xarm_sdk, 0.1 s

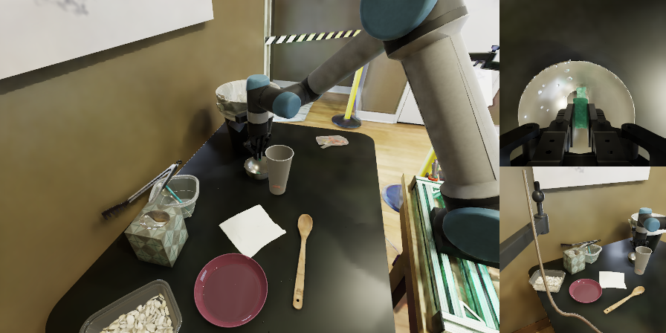R 638 -168 97, 1 0 -100, -49 -87 0, 11. Camera 346 562 637, 33 -73 -60, -92 -39 -3
arm.set_servo_cartesian([637.6, -167.6, 97.3, -179.9, -0.4, -29.3])
arm.set_gripper_position(107)

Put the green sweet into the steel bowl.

arm.set_servo_cartesian([638.4, -167.5, 95.2, -179.9, -0.3, -29.3])
arm.set_gripper_position(1)
